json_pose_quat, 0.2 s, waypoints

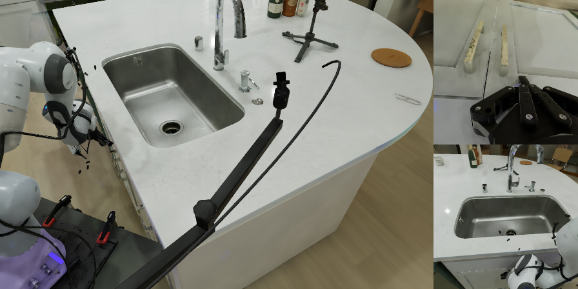R 592 209 540, 43 -27 -86, 53 85 0, 0. Camera -184 -617 1522, 67 24 -70, 34 -94 0
{"arm": {"position": [0.592, 0.209, 0.540], "rotation": [0.254, 0.264, 0.927, -0.075], "gripper": 0.000}}

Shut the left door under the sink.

{"arm": {"position": [0.580, 0.217, 0.556], "rotation": [0.255, 0.267, 0.927, -0.073], "gripper": 0.040}}
